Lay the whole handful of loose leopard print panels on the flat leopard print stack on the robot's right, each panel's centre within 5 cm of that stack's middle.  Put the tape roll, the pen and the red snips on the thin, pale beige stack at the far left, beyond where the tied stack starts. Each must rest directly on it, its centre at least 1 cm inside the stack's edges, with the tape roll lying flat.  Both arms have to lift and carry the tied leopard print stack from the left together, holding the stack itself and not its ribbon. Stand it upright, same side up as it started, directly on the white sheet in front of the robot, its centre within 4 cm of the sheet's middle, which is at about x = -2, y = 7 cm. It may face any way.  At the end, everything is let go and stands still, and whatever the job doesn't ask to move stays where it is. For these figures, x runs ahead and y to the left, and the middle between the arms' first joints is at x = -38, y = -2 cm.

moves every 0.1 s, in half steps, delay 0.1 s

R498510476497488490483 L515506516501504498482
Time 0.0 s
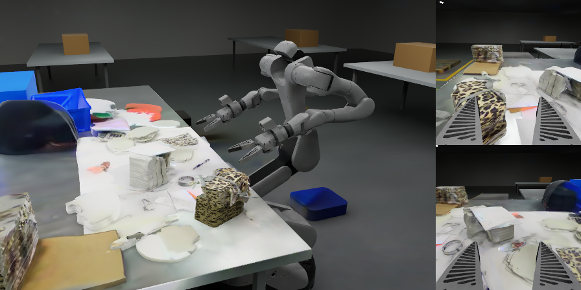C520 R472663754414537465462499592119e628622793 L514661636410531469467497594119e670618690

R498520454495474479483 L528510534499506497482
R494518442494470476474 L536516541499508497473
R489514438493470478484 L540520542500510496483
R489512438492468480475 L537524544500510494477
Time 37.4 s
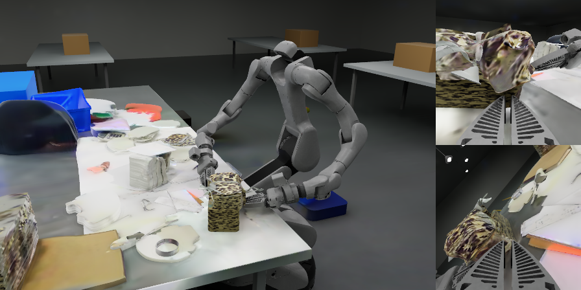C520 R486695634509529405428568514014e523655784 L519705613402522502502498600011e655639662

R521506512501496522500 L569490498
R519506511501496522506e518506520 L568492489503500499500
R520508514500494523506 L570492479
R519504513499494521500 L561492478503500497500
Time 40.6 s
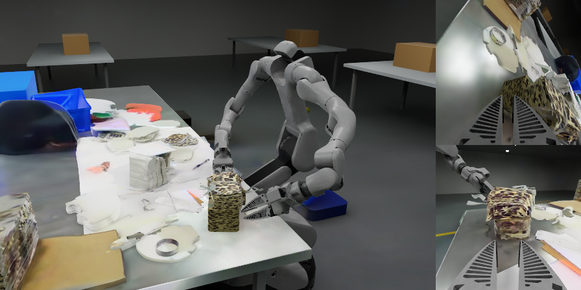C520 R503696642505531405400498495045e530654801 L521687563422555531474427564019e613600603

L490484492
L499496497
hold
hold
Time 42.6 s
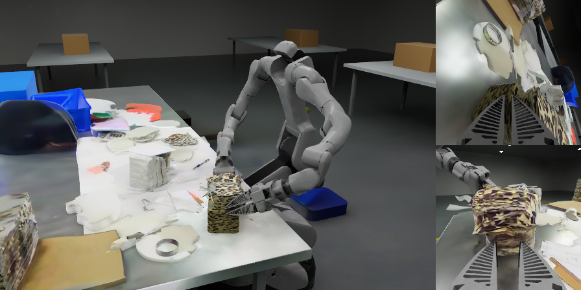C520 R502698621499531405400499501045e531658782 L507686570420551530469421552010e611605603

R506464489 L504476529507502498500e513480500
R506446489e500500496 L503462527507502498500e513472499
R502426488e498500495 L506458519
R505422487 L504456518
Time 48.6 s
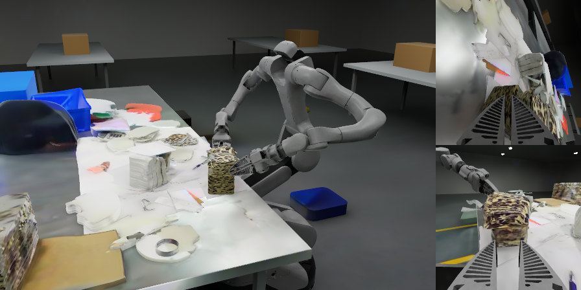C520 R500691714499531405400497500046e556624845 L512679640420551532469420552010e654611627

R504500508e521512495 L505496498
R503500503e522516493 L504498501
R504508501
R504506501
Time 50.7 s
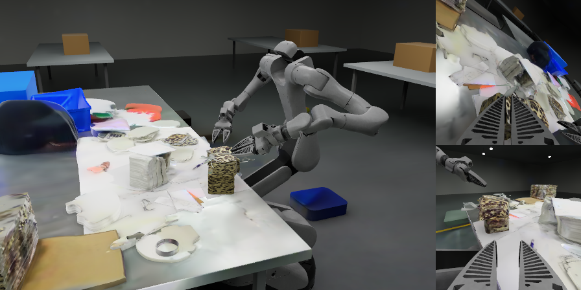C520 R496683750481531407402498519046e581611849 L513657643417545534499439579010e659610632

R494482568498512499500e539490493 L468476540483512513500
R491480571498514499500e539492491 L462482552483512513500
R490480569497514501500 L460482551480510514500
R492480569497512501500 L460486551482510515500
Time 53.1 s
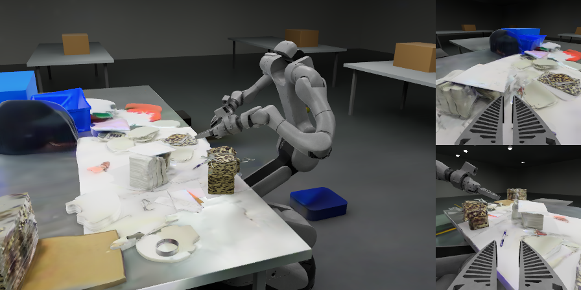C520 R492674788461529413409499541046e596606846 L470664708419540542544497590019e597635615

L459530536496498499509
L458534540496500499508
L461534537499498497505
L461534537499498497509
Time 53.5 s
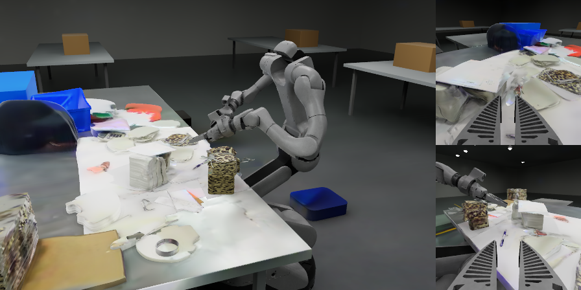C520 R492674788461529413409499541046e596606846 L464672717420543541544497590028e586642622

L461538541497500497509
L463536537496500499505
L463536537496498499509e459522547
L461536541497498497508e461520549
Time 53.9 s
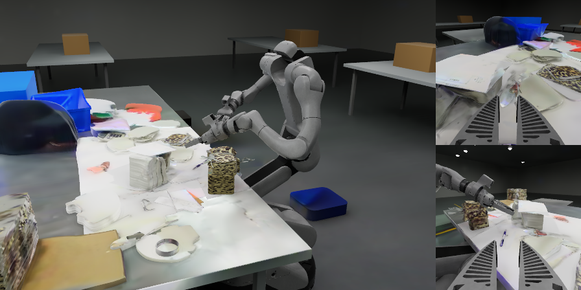C520 R492674788461529413409499541046e596606846 L458681725421547540544498590038e577647630

L467534543500500496505
L477518523
L479512518498498499508
L478516520497498501508
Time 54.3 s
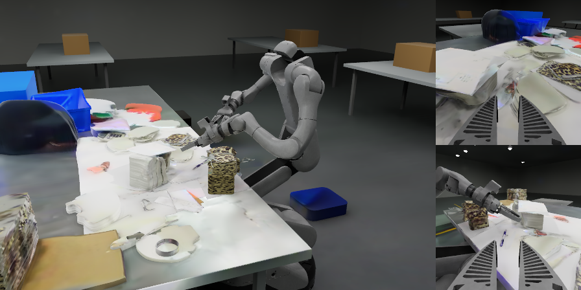C520 R492674788461529413409499541046e596606846 L453688732422549539544497590045e571649637

L480516518497500501505
L483510513
L485506512
L488504510500500500500
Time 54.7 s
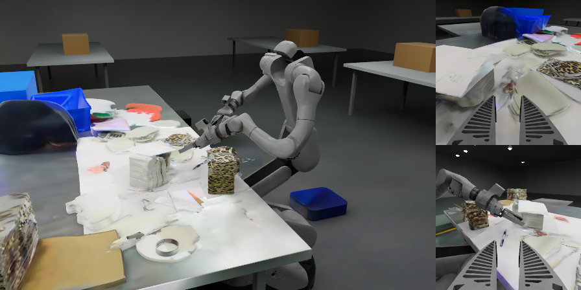C520 R492674788461529413409499541046e596606846 L450691736423550539544498590051e568650641

L488504509
L489504507
L491504507
L490502505
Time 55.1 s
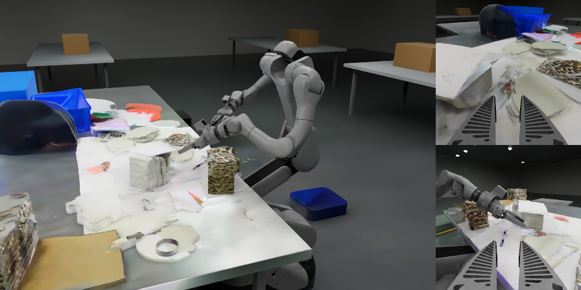C520 R492674788461529413409499541046e596606846 L449693737423551539544498590051e566650642

L490502505498500499500
L490500503
L496498500
L497498497
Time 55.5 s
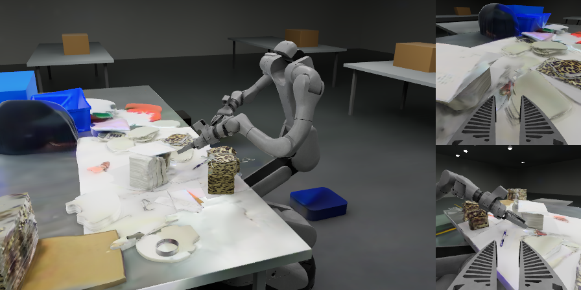C520 R492674788461529413409499541046e596606846 L448693739423551539544498590051e565650644

hold
L496498499
L496498499
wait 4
L478508507
L456516516
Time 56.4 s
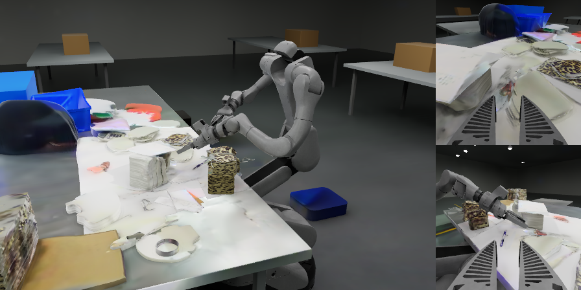C520 R492674788461529413409499541046e596606846 L447694738423552538544498590051e564650644

L442514519
L441512521
L441512521501498503496
L440512523
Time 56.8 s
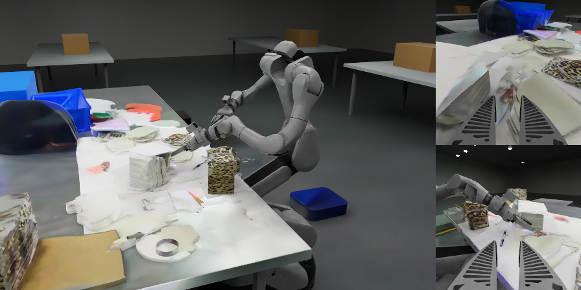C520 R492674788461529413409499541046e596606846 L437699742423552538543498590050e557648649

L454518520
L465524515
L479526510
L488522504
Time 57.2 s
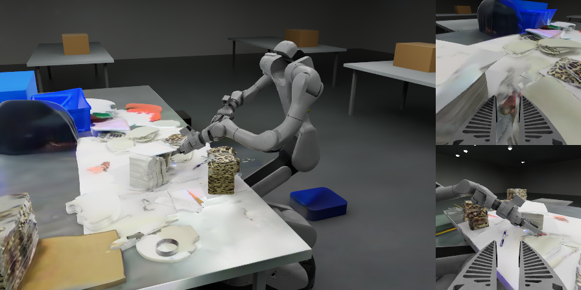C520 R492674788461529413409499541046e596606846 L429704745423552538543498590047e551646654

L493514502
L497510501
L500506500498502499495
L501506498498502499495
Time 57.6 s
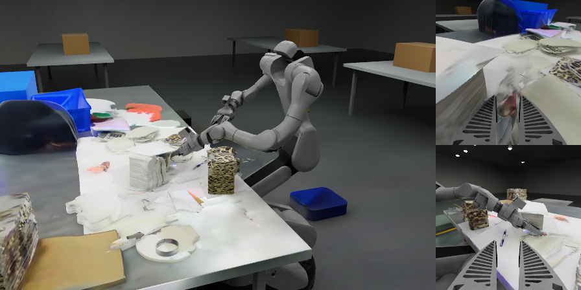C520 R492674788461529413409499541046e596606846 L428706746423551538543498590046e551645655

L501506496500500500495e507506505
L503506497500500500495e507506505
L504506500500500500495
L504504501500500500495
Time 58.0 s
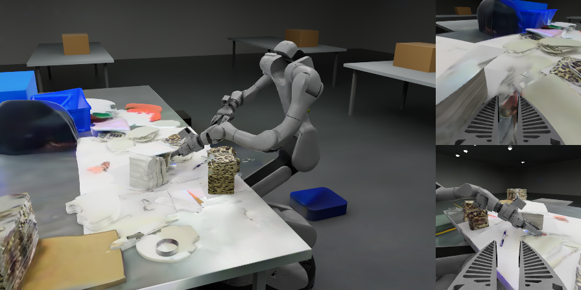C520 R492674788461529413409499541046e596606846 L428706745423551538543498590037e551646655

L502502501500500500495
L500502500500500500495
L500500500500500500495
L500500500500500500495
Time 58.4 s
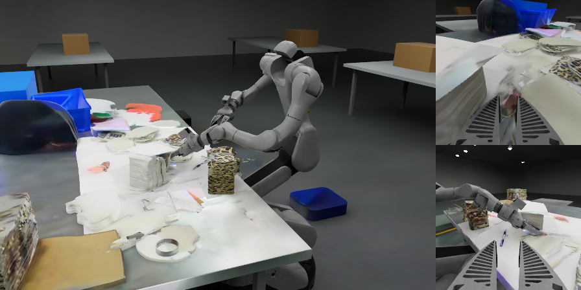C520 R492674788461529413409499541046e596606846 L428706746423551538543498590034e551646655

L503484499500500500507
L505468498
L514458492
L521460489
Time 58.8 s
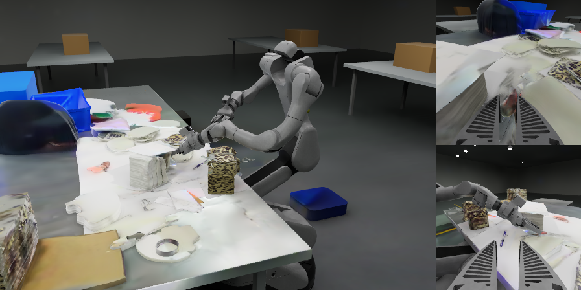C520 R492674788461529413409499541046e596606846 L429702745423551538543498590033e552646654

L532464482
L540464478
L526480486
L508494495
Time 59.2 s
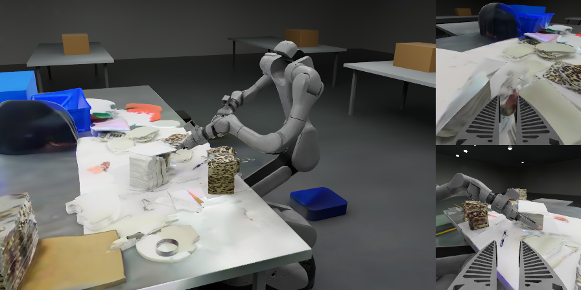C520 R492674788461529413409499541046e596606846 L435695742423551538543498590033e556647650

hold
hold
hold
hold
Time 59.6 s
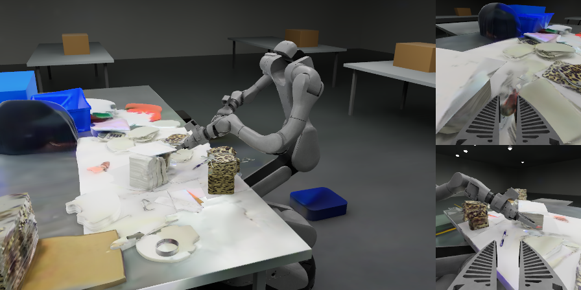C520 R492674788461529413409499541046e596606846 L436695742423551538543498590033e557648650

L521464490499496497500
L542428484496492492500
L552416474498490495500
L549420465500488500500
L539444452501488503500
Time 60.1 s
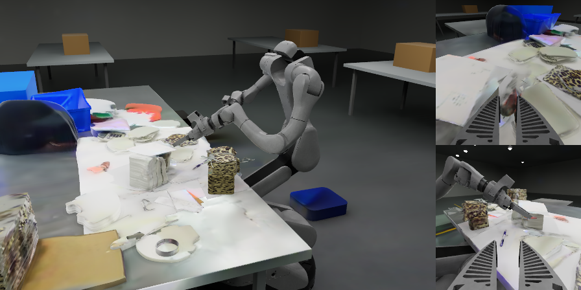C520 R492674788461529413409499541046e596606846 L442681735422554531536499593033e560650651

L529460451502488505500
L521472448502488505500
L520476446502490505500e534508476
L518476440502488505500e534504472
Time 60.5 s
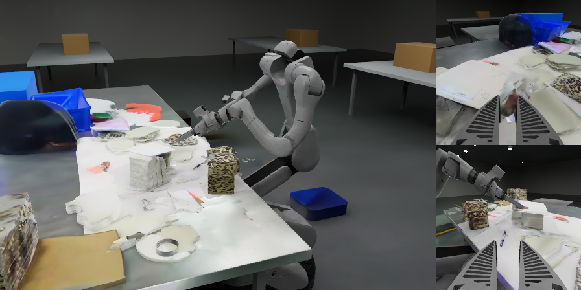C520 R492674788461529413409499541046e596606846 L447672725417550525528499596033e568654651

L513476436502488505500
L510480438503488503500
L510486433501488503500
L510490438501488503500
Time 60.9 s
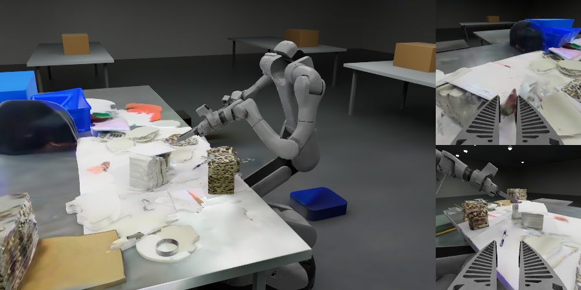C520 R492674788461529413409499541046e596606846 L449667711414547518519498598033e574655646

L509494435500488500500
L505496434500488500500
L504498436500490500500
L503502435501490498500
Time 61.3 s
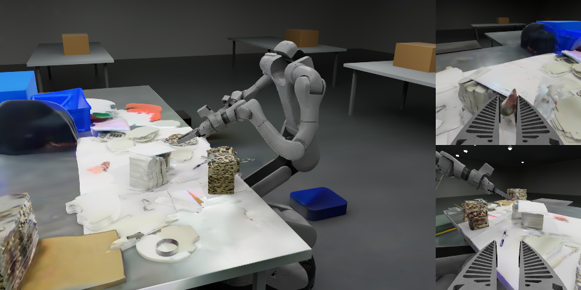C520 R492674788461529413409499541046e596606846 L450665697412546510511498599033e580655644

L501504432501488496500
L500506436501488496500
L499504438501490498500
L499506434501490498500
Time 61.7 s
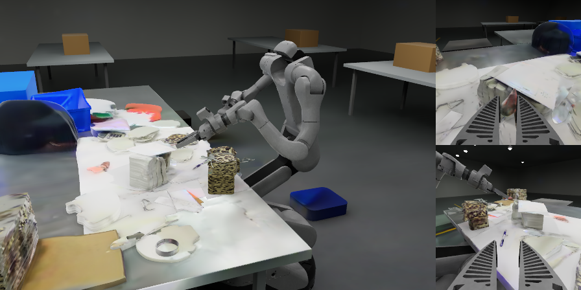C520 R492674788461529413409499541046e596606846 L450665683412547503502498600033e583655642

L498508435501490498500
L500510436500490496500
L499508434500488496500
L498506435501488496500
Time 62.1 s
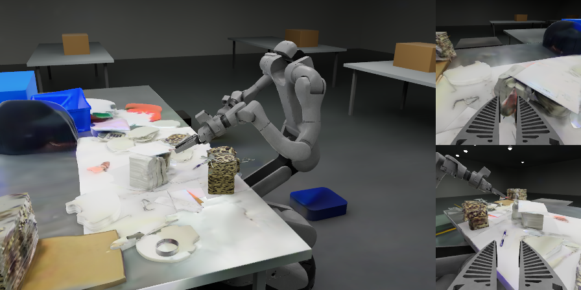C520 R492674788461529413409499541046e596606846 L450666668413549496494498600033e585654639

L496504435501490498500e506488477
L495504432501490498500e506486472
L495502428501488498500
L494502430501488498500
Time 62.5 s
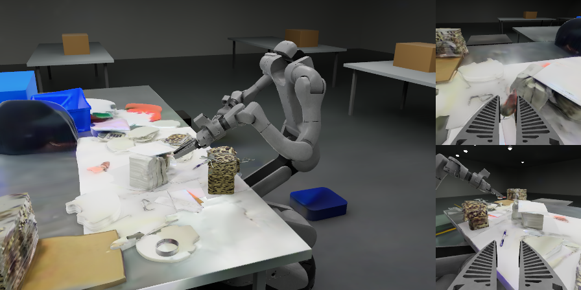C520 R492674788461529413409499541046e596606846 L450667655414551489486497599033e587653636

L494506430501488498500
L495508432498490499500e508484473
L497508433500490500500e512482468
L495508426500488500500
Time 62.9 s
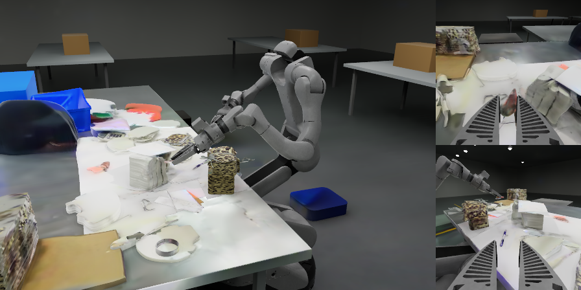C520 R492674788461529413409499541046e596606846 L449669641416552483478498598033e588651633

L496510430500490500500
L496510430500490500500
L496514424500488500500
L495516428500488500500
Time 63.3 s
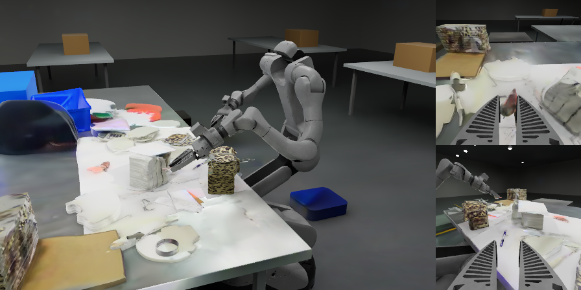C520 R492674788461529413409499541046e596606846 L449671627418552477472498596033e590648628

L496516428500488500500
L496516428500490500500e508482477
L496516428499490502500e508482477
L495516428497490501500
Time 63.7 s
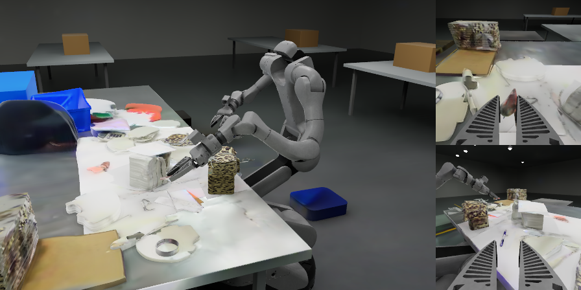C520 R492674788461529413409499541046e596606846 L448675613420553471465498594033e592646625

L497522427497488501500
L496520428499490502500
L496520428499490502500
L498520425500488500500
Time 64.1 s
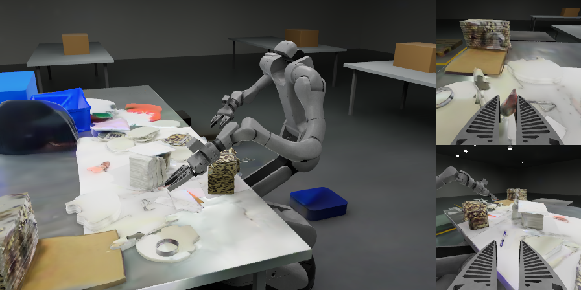C520 R492674788461529413409499541046e596606846 L448680600422552466458498591033e593644623

L496518430500490500500
L496514428499490502500
L497516427499488502500
L496516428499490502500
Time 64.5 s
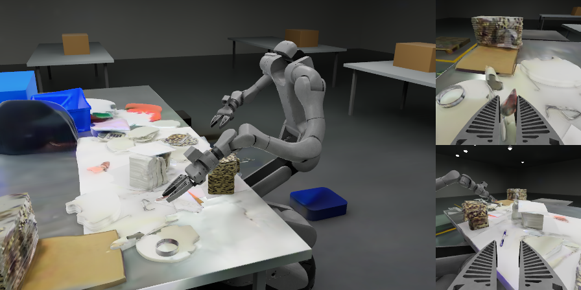C520 R492674788461529413409499541046e596606846 L448685586425553460452498588033e592642621

L494516430499490502500
L495518426497490501500
L495518432497490501500
L493528438499492502500
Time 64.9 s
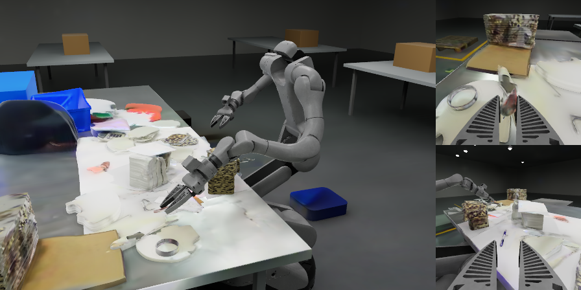C520 R492674788461529413409499541046e596606846 L447689572428552455446498584033e590640619

L488534445499494502500
L491528454
L491524467
L492524476e487504506
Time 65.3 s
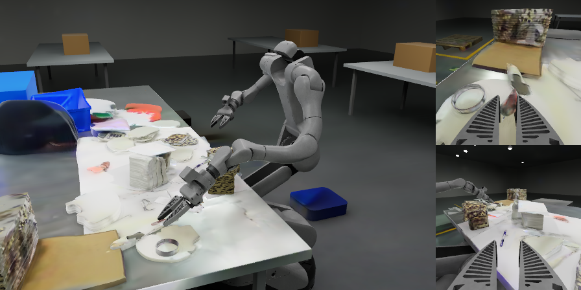C520 R492674788461529413409499541046e596606846 L446696563429552452443498582033e587639619

L492522480e486506508
L491512490
L493510491
L492510493
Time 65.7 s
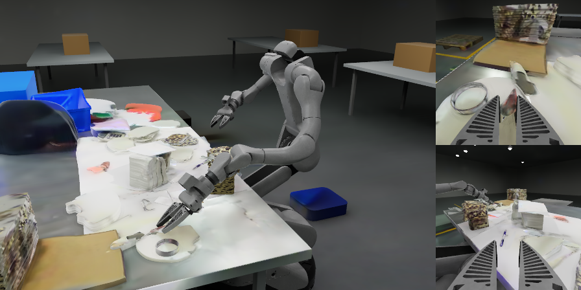C520 R492674788461529413409499541046e596606846 L446701559429552452443498582033e585639619

L494510493
L493508495
L493508495
L493506495
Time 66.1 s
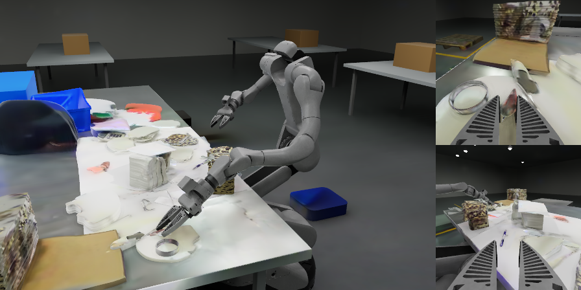C520 R492674788461529413409499541046e596606846 L445703558429552452443498582033e584639619

L492506493
L493506495
L494502498
hold
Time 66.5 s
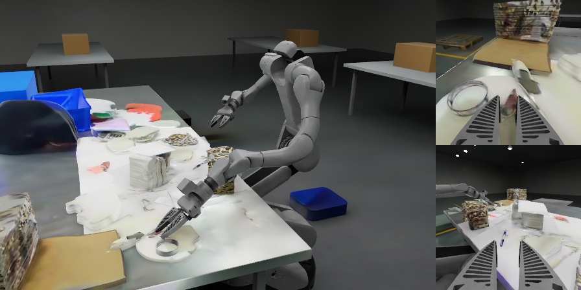C520 R492674788461529413409499541046e596606846 L444704557429552452443498582033e583639619

hold
hold
hold
hold
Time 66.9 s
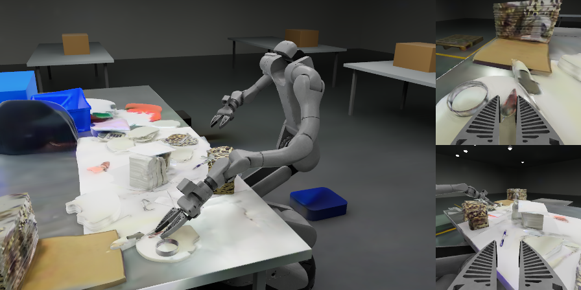C520 R492674788461529413409499541046e596606846 L444704556429551452443498582033e583639619

hold
L499502502500500500514
L499502502500500500513
L500500500500500500508
hold
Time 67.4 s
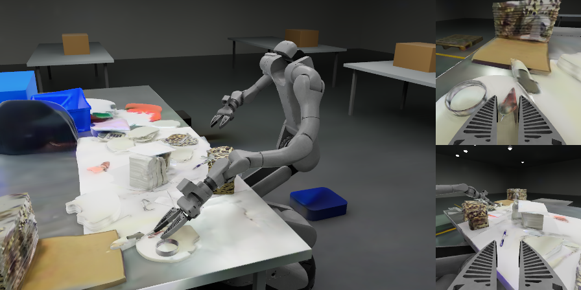C520 R492674788461529413409499541046e596606846 L444705557429552452443498582044e583639619

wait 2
L509468503
L516438508
L520432522499504497500
L520436533500508494500
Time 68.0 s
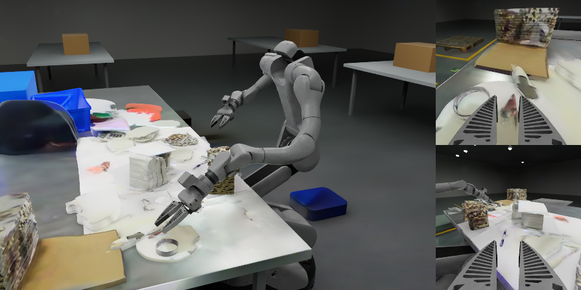C520 R492674788461529413409499541046e596606846 L446696558429551452443498582045e585638618

L517446553500516483500
L512454571498524476500
L506456570496526475500
L504458563496526475500
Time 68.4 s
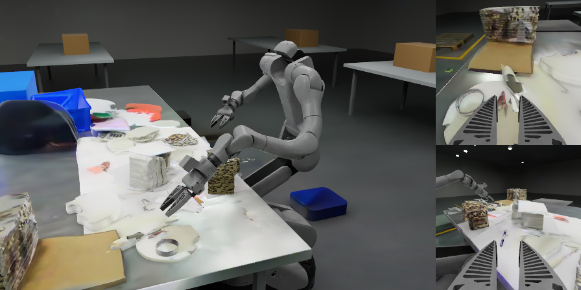C520 R492674788461529413409499541046e596606846 L449686569430560461454505589045e586634614

L503466544497518484500
L501464543497518484500
L504468559499522480500e467446473
L501466545499518485500e476446472
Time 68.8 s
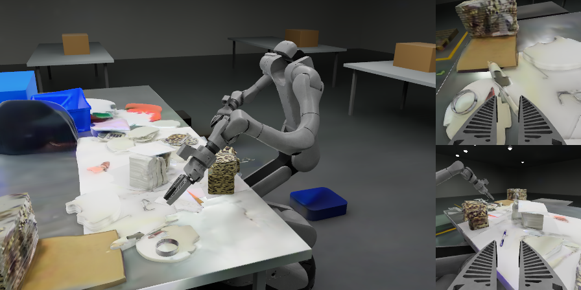C520 R492674788461529413409499541046e596606846 L451681581435570470469511594045e581627610

L505462534494516487500
L507466551495522483500
L504466540496518488500e484416469
L504458525493516491500
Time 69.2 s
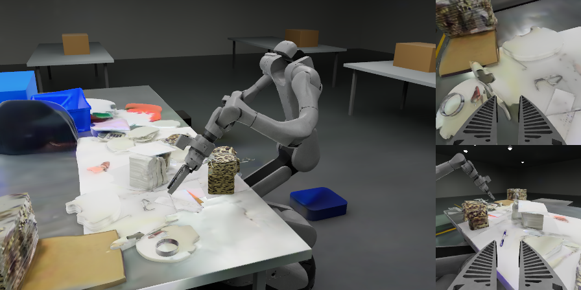C520 R492674788461529413409499541046e596606846 L452677593440577479485515598045e576614605

L502462546491522488500
L501468545493520491500e482426485
L499462538491520495500
L498464552491526495500
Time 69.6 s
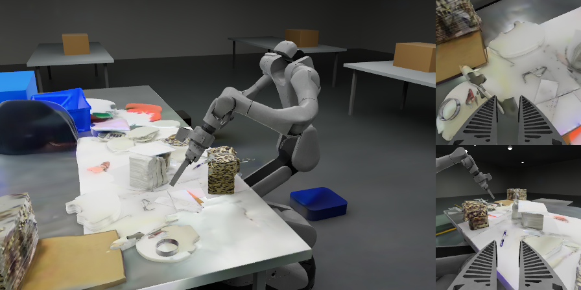C520 R492674788461529413409499541046e596606846 L453673602444581484501520598045e573600601

L500476551494522493500
L499474544492522497500
L503480563491528497500
L504484548492522497500
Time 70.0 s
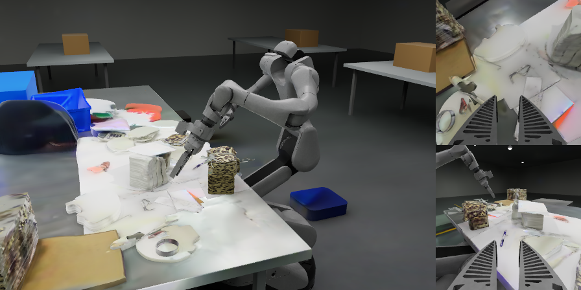C520 R492674788461529413409499541046e596606846 L454671614445583490519524595045e570592601

L500480547492524499500
L503488561491530497500e489462500
L503488550492522497500e489462500
L494476547493522502500
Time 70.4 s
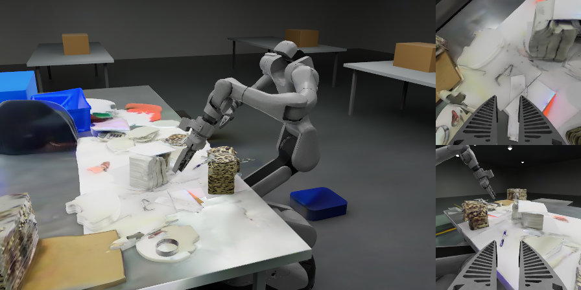C520 R492674788461529413409499541046e596606846 L456670625447585495537528588045e568586601

L498482563492530499500
L500488551494522500500
L500486553492524499500
L504492563491530497500e475452510
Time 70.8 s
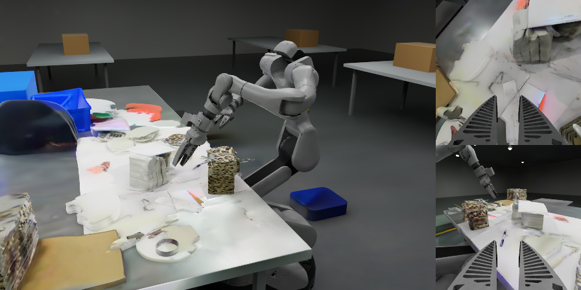C520 R492674788461529413409499541046e596606846 L456668634448585500551532580045e565581601

L502488554494522498500e479450510
L486468550493522502500
L499480568492530499500
L500486558494524500500
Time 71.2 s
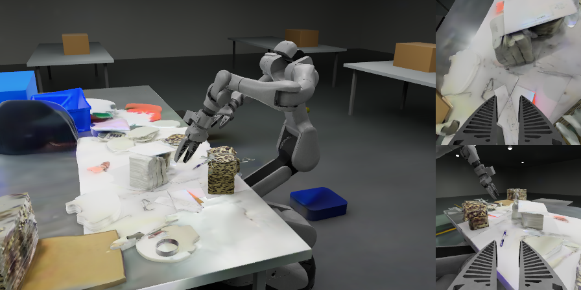C520 R492674788461529413409499541046e596606846 L457668645451587504566534567045e561574604

L499486555494524500500e477460517
L503492567491530497500e468450524
L493476555494524500500
L493480559494524500500
